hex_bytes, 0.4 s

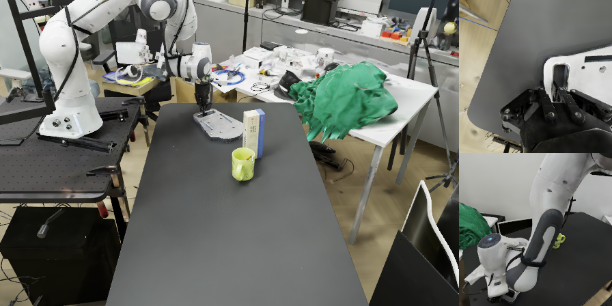R -123 860 1556, 0 100 2, 53 2 -85, 21. Camera 876, 0 58 82, 100 0 0

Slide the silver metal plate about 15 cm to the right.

74692680280B803821FFF
